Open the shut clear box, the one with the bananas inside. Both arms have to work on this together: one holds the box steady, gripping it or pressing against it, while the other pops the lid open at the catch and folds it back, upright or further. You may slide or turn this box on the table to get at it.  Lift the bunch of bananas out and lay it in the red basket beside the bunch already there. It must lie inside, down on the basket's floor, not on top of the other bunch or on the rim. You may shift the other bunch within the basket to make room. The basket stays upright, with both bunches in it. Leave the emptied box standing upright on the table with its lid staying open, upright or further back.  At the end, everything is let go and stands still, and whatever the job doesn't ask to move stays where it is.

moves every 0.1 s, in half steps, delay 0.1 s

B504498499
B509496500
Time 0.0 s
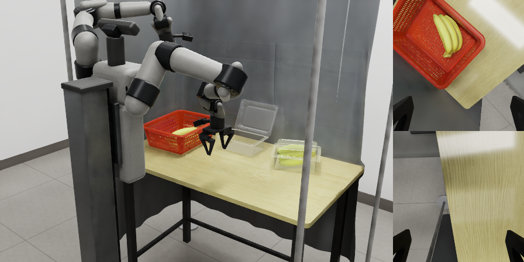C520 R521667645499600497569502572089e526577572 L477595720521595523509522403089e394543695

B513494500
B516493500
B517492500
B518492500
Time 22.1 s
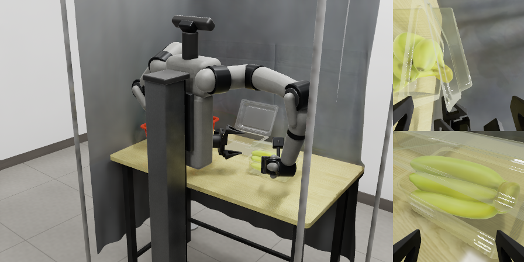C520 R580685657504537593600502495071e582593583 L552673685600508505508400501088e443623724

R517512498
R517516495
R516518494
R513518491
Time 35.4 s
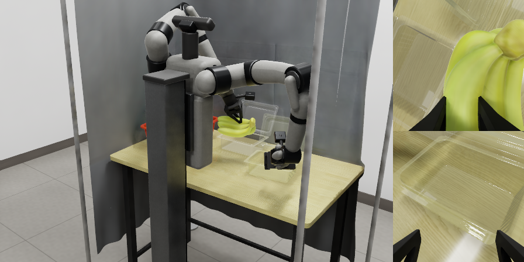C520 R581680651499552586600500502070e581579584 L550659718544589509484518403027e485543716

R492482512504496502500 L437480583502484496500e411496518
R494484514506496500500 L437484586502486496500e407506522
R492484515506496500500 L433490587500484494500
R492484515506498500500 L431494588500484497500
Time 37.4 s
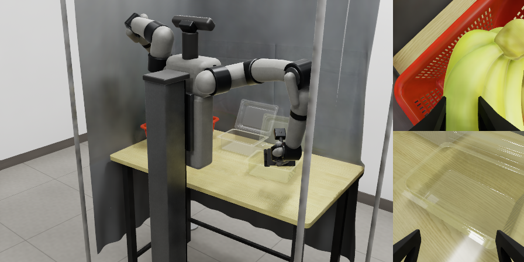C520 R580678652497551586600501503070e581576584 L491660788539588529524521405027e440554722

L504490507
L505490506
L504492504
L502492506
L504492504
L504494504
L503496503
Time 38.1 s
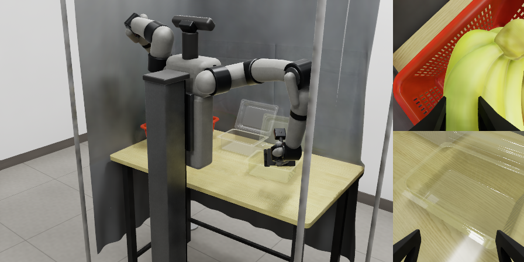C520 R580678652497551586600501503070e581576584 L490660788539588529524520405027e439554722

hold
hold
L500516503
L498534504
L499564501
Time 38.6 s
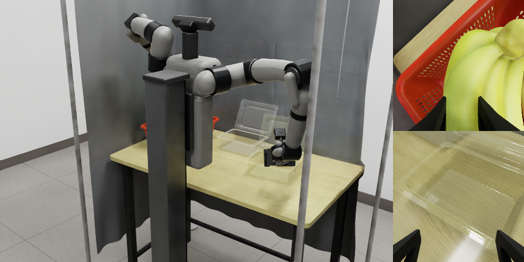C520 R580678652497551586600501503070e581576584 L490660789539587529524521405027e440556722

L502586496e515552538
L503592495e513560539
L496594490
L484592491
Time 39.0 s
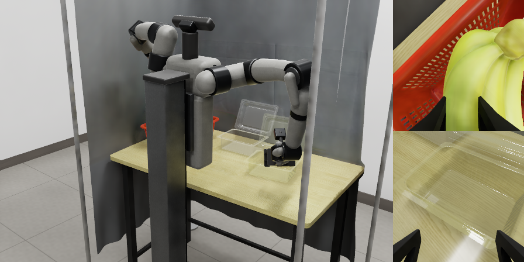C520 R580678652497551586600501503070e581576584 L491673790540587530524522405027e443564729

L498588489
L512558492
L509538492
L506522495
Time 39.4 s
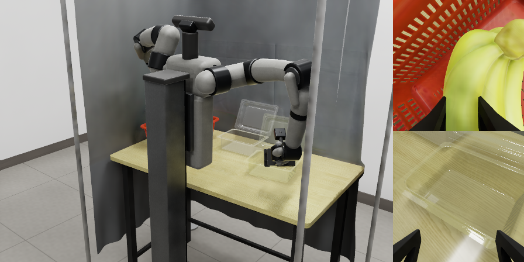C520 R580678652497551586600501503070e581576584 L489688789538588529524520405027e447573733

L507514499
L506512495
L505510493
L505508493
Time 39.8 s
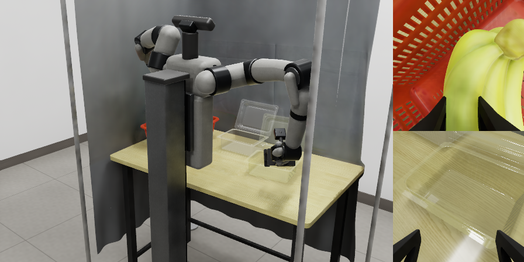C520 R580678652497551586600501503070e581576584 L489689790539587529524521405027e447574734

L506506495
L505506493
L505506493
L503506495
L502504496
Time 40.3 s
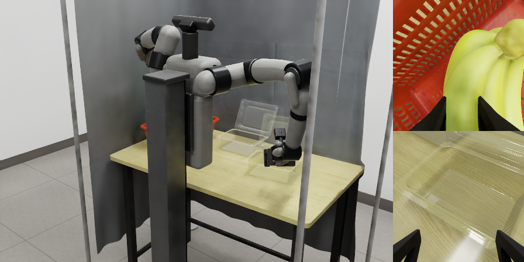C520 R580678652497551586600501503070e581576584 L490689790539587530524521405026e448574734

L502504496
L500502497
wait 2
L499502499501500501520
L499502499501500501520
L501500499500500500513
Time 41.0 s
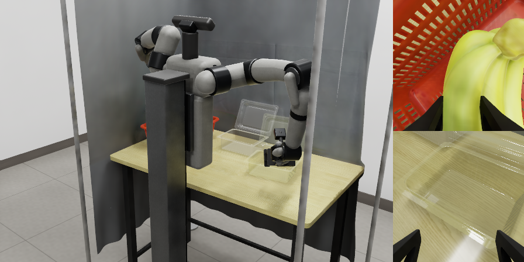C520 R580678652497551586600501503070e581576584 L490689790539587530524522405038e448574734

hold
hold
hold
hold
L490484495
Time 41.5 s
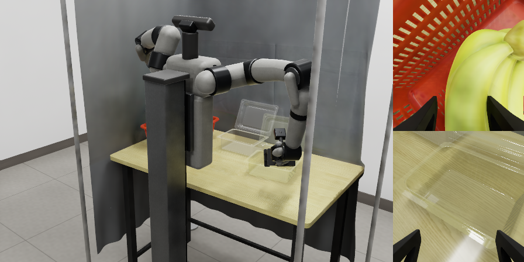C520 R580678652497551586600501503070e581576584 L490690789539587530524522405044e448574734

L484468491
L476446494
L479430503
L488408505
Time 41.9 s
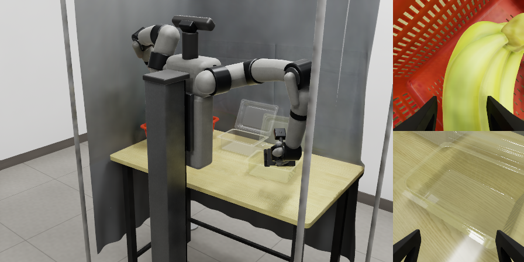C520 R580678652497551586600501503070e581576584 L488684786538588528524520405044e444569731

L493396504
L492386509
L492384509e442454442
L495428507e460476461
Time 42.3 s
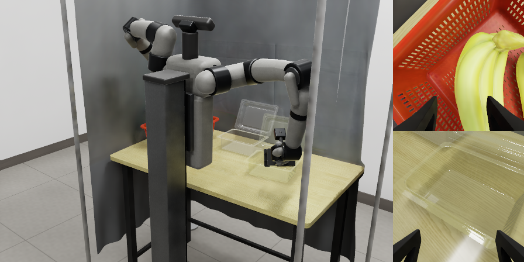C520 R580678652497551586600501503070e581576584 L487665785538588528523520405044e437558723

L495470510
L493500501
L496500501
hold
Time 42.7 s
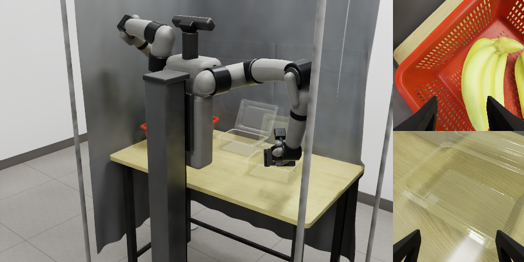C520 R580678652497551586600501503070e581576584 L487658786539587530523522405044e432556719

hold
hold
hold
hold
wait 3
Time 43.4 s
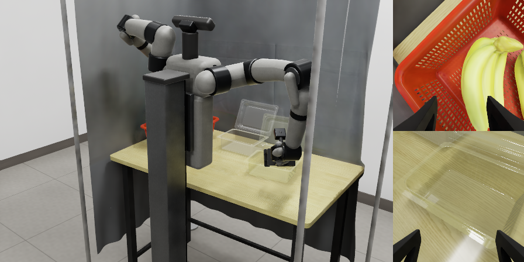C520 R580678652497551586600501503070e581576584 L486658786539587530524522405044e432556719

hold
hold
hold
hold
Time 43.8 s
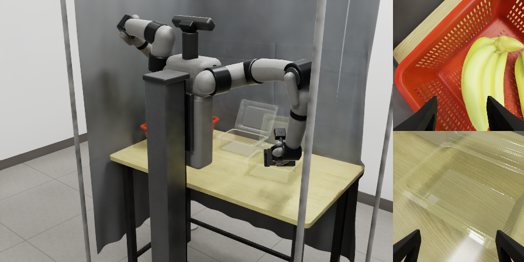C520 R580678652497551586600501503070e581576584 L486658786539587530524522405044e432556719

done
